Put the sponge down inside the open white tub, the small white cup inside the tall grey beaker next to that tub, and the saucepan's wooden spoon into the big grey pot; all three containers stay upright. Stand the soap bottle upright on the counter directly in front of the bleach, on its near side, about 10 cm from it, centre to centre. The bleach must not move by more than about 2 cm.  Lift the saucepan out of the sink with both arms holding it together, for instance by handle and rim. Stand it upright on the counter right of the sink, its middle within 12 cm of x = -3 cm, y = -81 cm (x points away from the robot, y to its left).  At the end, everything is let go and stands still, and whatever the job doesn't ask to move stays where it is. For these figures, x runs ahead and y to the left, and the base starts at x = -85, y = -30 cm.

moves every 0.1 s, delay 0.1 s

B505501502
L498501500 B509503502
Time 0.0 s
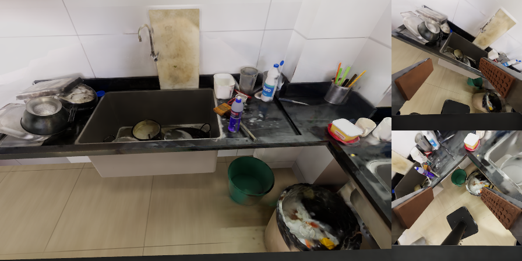C544 R624570310499583556579536450076 L368567326501560580587460529076 E500545

L498501500 B514504502
L498501500 B517506503
L497501500 B518506503
L497501500 B519507503
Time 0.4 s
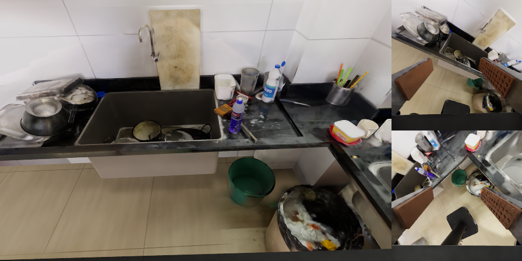C544 R625569313499583556579536450076 L369566330501560580587460529076 E500545

B519507503
B519507503
B519507504
B518507504
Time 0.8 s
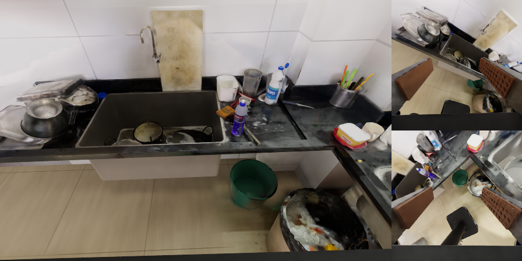C544 R623569313498583556579536450076 L367566329501560580587460529076 E500545

B518507503
B518507503
B518507503
B519507503
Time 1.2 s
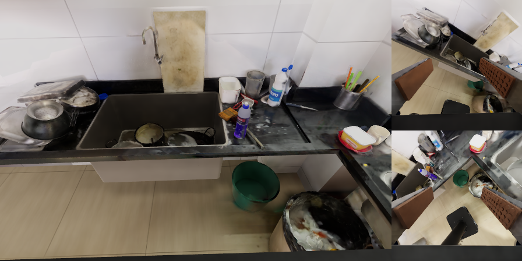C545 R624570313498583556579536450076 L368567328501560580587460529076 E500545

B519507504
B519507503
B518507503
B518507503
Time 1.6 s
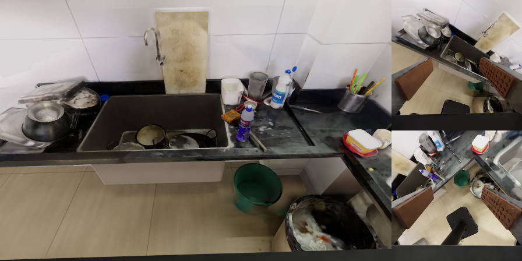C544 R621570309498583556579536450076 L365567324500560580587460529076 E500545

B518507503
B518506504
B519506504
B519506503
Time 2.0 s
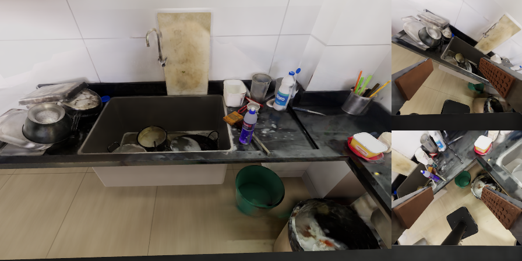C544 R619570311498583556579536451076 L363567325500560580587460530076 E500545

B519507503
B519507503
B518507503
B518507503
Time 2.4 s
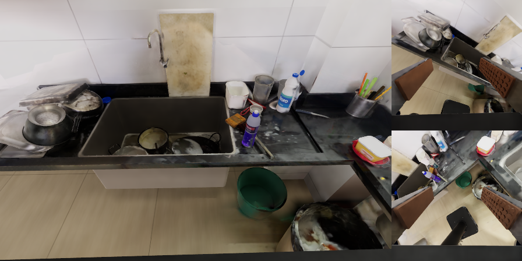C545 R623567311498583556579536450076 L367564326500560580587460529076 E500545

B518507504
B518507504
B519507503
B519507503
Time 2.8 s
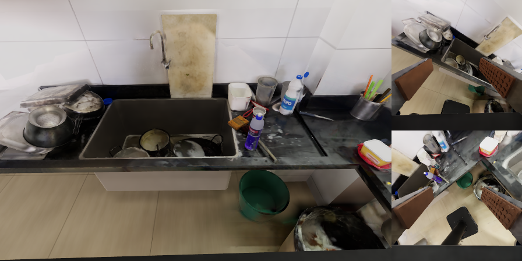C544 R625570312498583556579536451076 L369567325500560580587460530076 E500545

B519507503
B519507503
B518507503
B518507504
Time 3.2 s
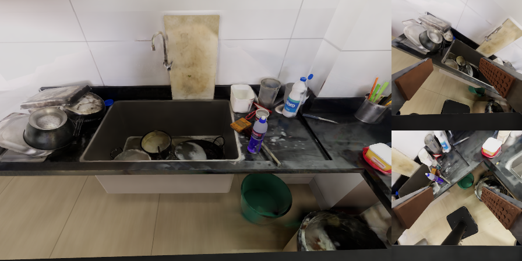C544 R625569311499583556579536449076 L369567329501560580587460529076 E500545

B518507504
B518507504
B519507503
B519507503
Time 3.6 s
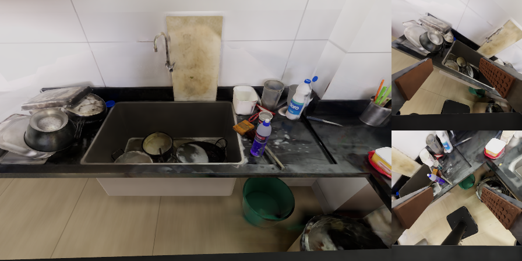C544 R619565314499583556579536449076 L364563331501560580587460529076 E500545

B519507503
B519506503
B518506503
B518506503
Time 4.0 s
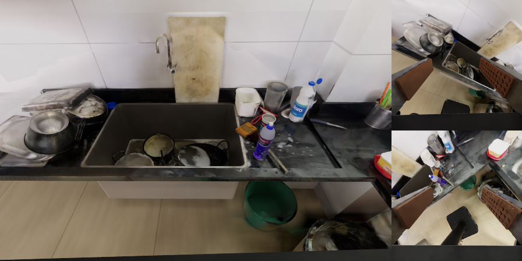C544 R623573312499583556579536450076 L367570329501560580587460529076 E500545

B518507503
B518507503
B519507504
B519507504
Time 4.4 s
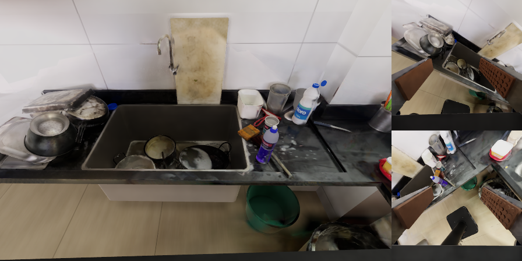C544 R625567313498583556579536450076 L369565327500560580587460530076 E500545

B519507503
B519507503
B518507503
B518507503
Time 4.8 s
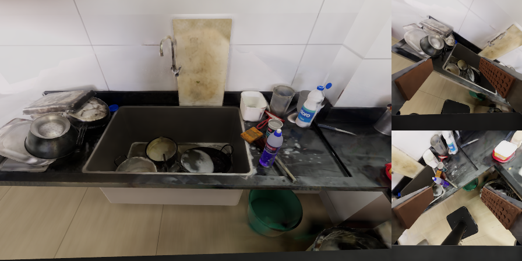C545 R625564313498583556580536451076 L368561326500560580587460530076 E500545

B518507503
B518507504
B519507503
B519507503
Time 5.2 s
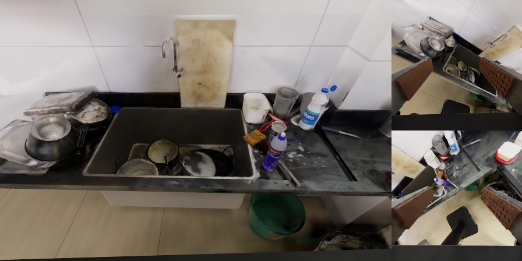C544 R625569315498583556580536451076 L369566328500560580587460530076 E500545

B519507503
B519507504
B518507504
B518506503
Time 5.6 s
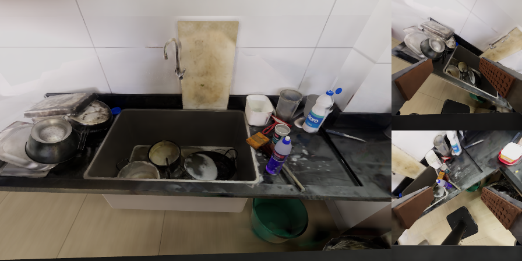C544 R622569311499583556579536450076 L366566327501560580587460529076 E500545

B518506503
B519506503
B519507503
B519507503
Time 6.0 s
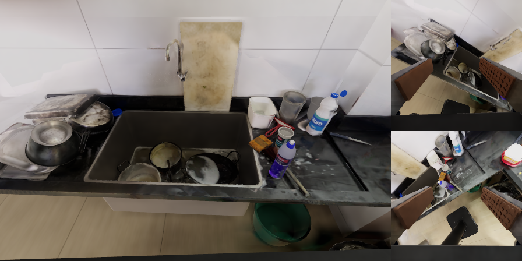C544 R620573311498583556579536450076 L364570326500560580587460530076 E500545

B519507503
B518507504
B518507504
B518507503
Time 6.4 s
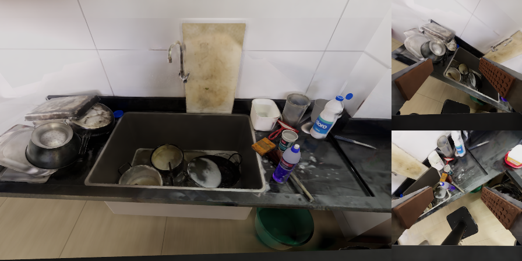C544 R626567315498583556579536451076 L370564329500560580587460530076 E500545

B518507503
B519507503
B519507503
B519507504
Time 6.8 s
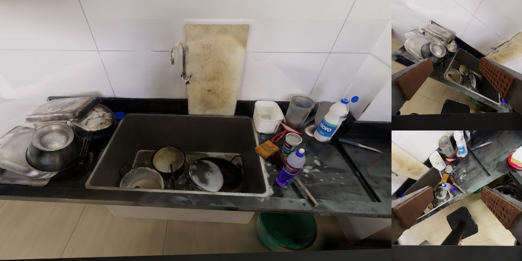C545 R626571311499583556579536449076 L371568329501560580587460529076 E500545

B519507504
B519506503
B518506503
B518506503
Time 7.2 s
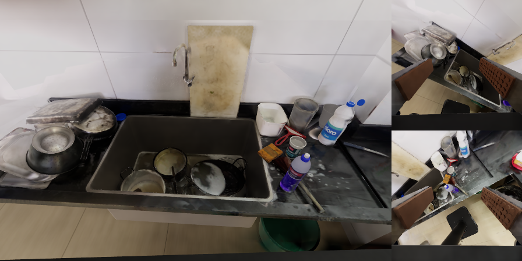C544 R623569311499583556579536450076 L367566328501560580587460529076 E500545

B518507503
B519507503
B519507503
B519507504
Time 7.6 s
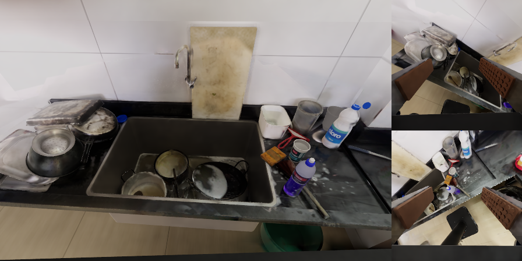C545 R622570311499583556578536449076 L366567329501560580587460528076 E500545

B519507504
B518507503
B518507503
B518507503
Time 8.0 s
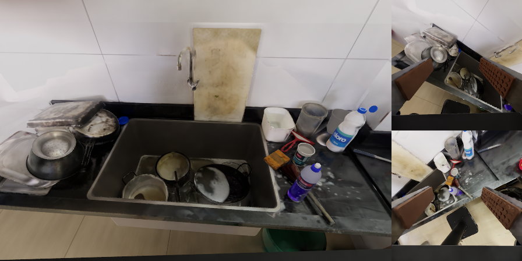C544 R622570313498583556579536451076 L366567327500560580587460530076 E500545

B519507503
B519507503
B519507504
B519506504
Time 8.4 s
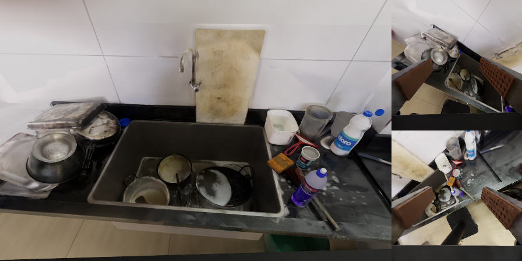C544 R625569312498583556579536450076 L369566326500560580587460530076 E500545

B519506503
B518506503
B518507503
B518507503
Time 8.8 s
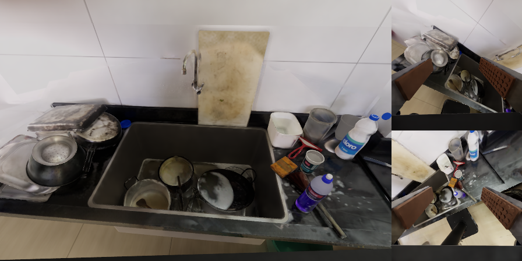C544 R623569312498583556579536450076 L367566326500560580587460530076 E500545

B519507504
B519507504
B519507503
B519507503
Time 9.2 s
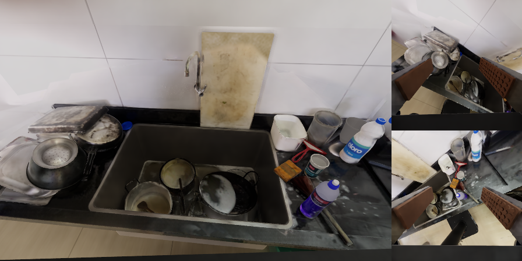C544 R622568312498583556579536450076 L366565326500560580587460530076 E500545

B519507503
B519507503
B518507503
B518507503
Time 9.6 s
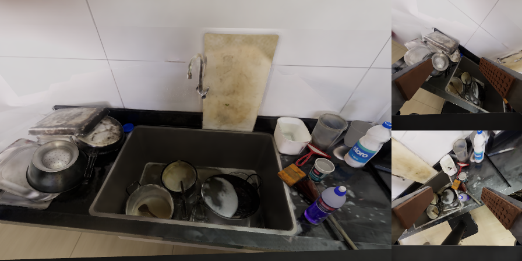C544 R625567309499583556579536450076 L369564324501560580587460529076 E500545

B518506503
B519506504
B519506504
B519507503
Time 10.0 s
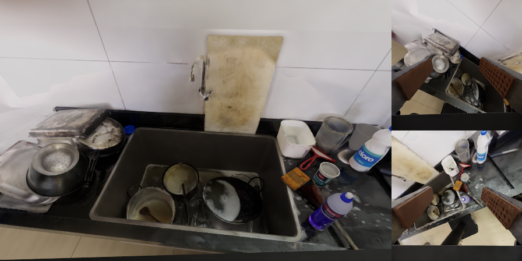C544 R623567313498583556579536450076 L367564328500560580587460530076 E500545

B519507503
B518507503
B518507503
B518507503
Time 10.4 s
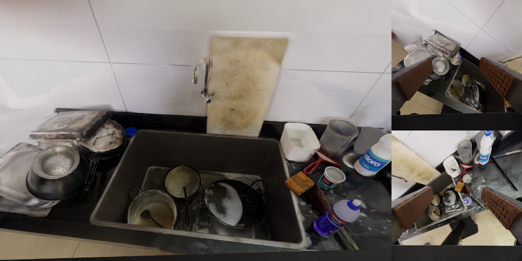C544 R624571314499583556579536450076 L368568331501560580587460529076 E500545

B519507504
B519507504
B519507503
B519506503
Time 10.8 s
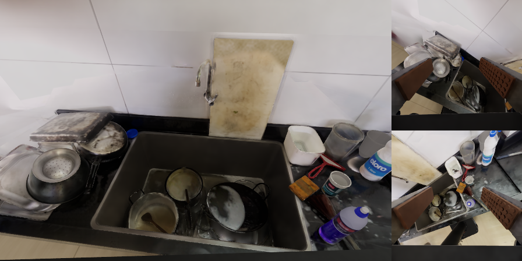C544 R625570313498583556580536451076 L369567326500560580587460530076 E500545

B518506503
B518506503
B518507503
B514505503
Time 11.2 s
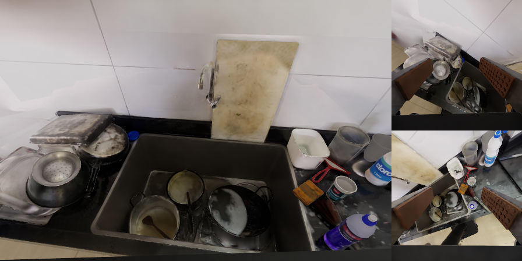C544 R624569314498583556579536450076 L368566328500560580587460530076 E500545

B509504502
B505502501
hold
hold
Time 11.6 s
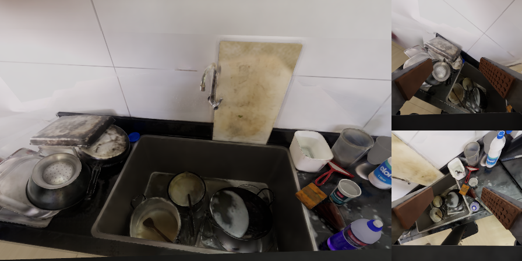C544 R622565314498583556579536451076 L366562328500560580587460530076 E496547

hold
E395551
E395551
E438521
E485502
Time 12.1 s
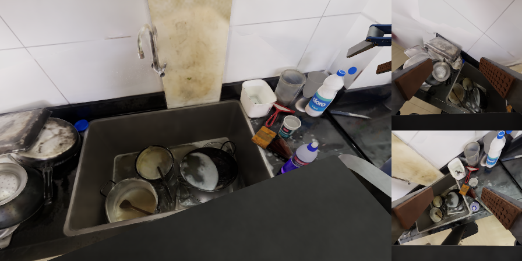C554 R594565347481583553591536477076 L346563282476560576573460555076 E481555

hold
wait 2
R502500502499502500500
R505499503499505499500
R507498504498507499500
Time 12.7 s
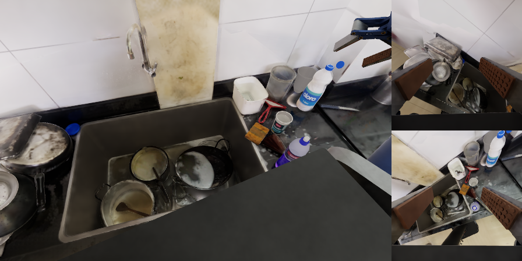C554 R588565352480583552591535479076 L343563274472560575571460559076 E479555

R508497507498509499500
R510496509498511498500
R511495511498512497500
R511495513498514496500
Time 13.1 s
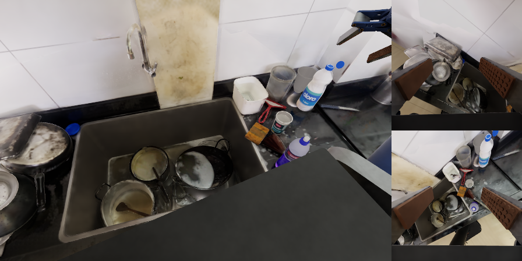C554 R591564356488585552588533466076 L343563274472560575571460559076 E479555

R511495516498515496500
R510495519499514495500
R508496521500514494500
R506497524501514493500
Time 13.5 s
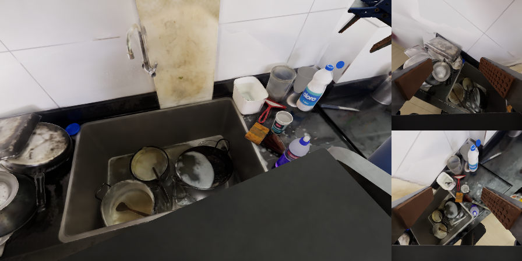C554 R595561365506585552579528445076 L343563274472560575571460559076 E479555

R503500526501512492500
R500503529501511491500
R496508531502510491500
R492514532502508491500
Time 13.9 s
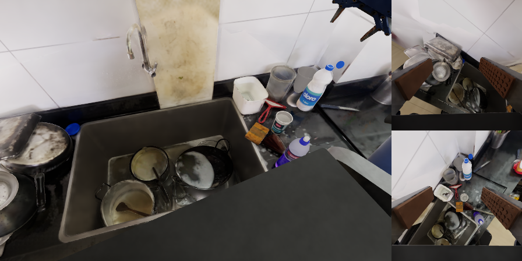C554 R595561375522582552571523434076 L343563274472560575570460559076 E479555

R489520533502506491500
R485528532501503492500
R482537529500501492500
R480546526500500493500
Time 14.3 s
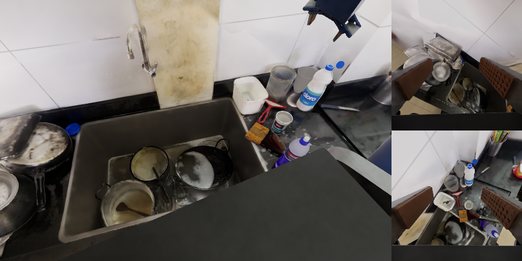C554 R588572391536577553568517429076 L343563274472560575570460559076 E479555

R477554521499499494500
R477561514497498495500
R476569508496496496500
R478574500495496498500
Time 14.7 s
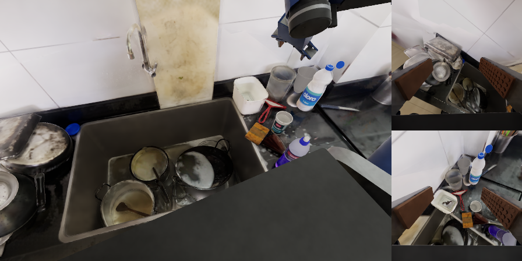C554 R577597398539575553571512431076 L343563274472560575570460559076 E479555

R479577491494496499500
R480577482493496500500
R482578475492496501500
R484574470491497502500
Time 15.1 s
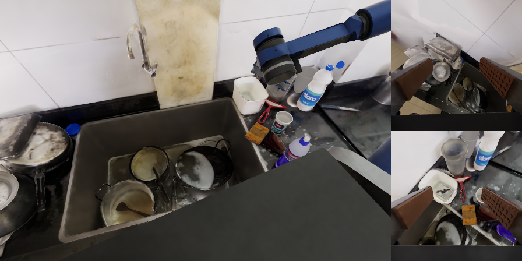C554 R568629392536580548575507434076 L343563274472560575570460559076 E479555

R487568465491498503500
R489563461492498503500
R491555462492498503500
R492547463493499503500
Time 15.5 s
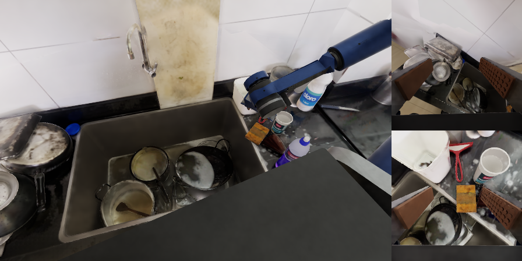C554 R564653379531586540576503435076 L343563274472560575570460559076 E479555

R494540466494500502500
R495531471495499502500
R497521479496500502500
R499512488
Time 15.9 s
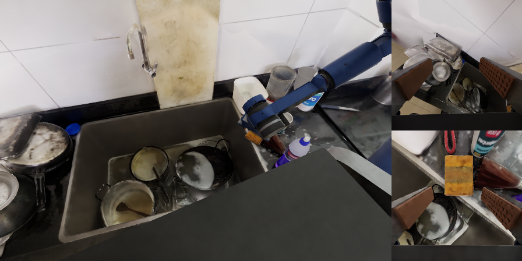C554 R561669366527590533576500436076 L343563274472560575570460559076 E479555

R500504496
hold
hold
hold
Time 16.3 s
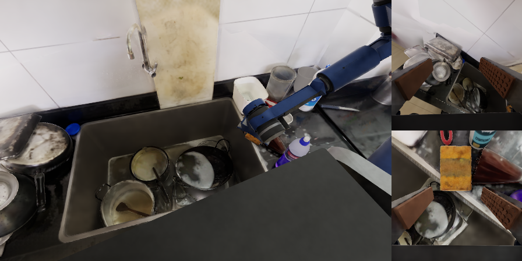C554 R561670364527591532576500435076 L343563274472560575570460559076 E479555

hold
R501506503
R502511505
R503513504
R504513504
R504513505
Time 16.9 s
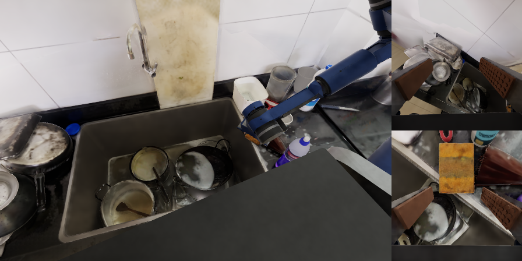C554 R562675367527591532576500435076 L343563274472560575570460559076 E479555

R503511504
R503509503
R502507502
R502505501
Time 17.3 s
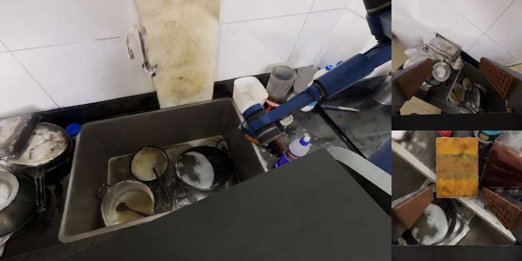C554 R563679368527591532576500435076 L343563274472560575570460559076 E479555

R501504501
R500502501499500500495
R500500500499500500495
R500500500500500500489
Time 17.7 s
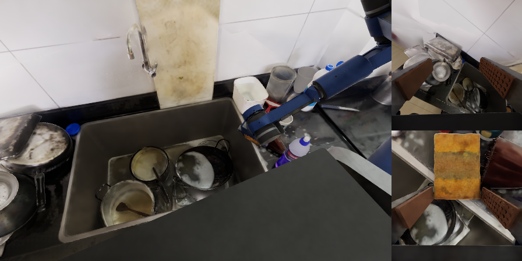C554 R564680368527591531576499435071 L343563274472560575570460559076 E479555

R500500500500500500489
R500500500500500500489
R500500500500500500489
R500500500500500500489
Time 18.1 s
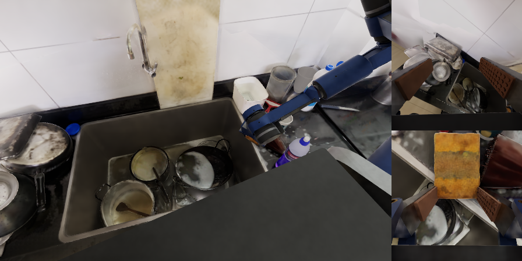C554 R564680368527591531576499435060 L343563274472560575570460559076 E479555

R500500500500500500495
R500500500500500500495
R499494499500500500495
R499488499500500500505
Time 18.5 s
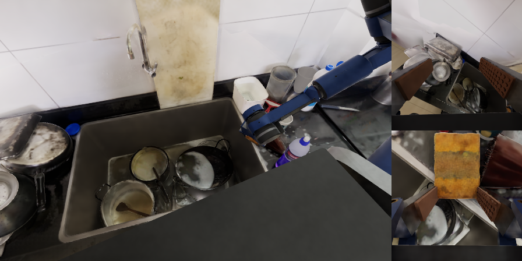C554 R564680368527591531576499435060 L343563274472560575570460559076 E479555

R498486499
R499486499
R498486499
R498486499
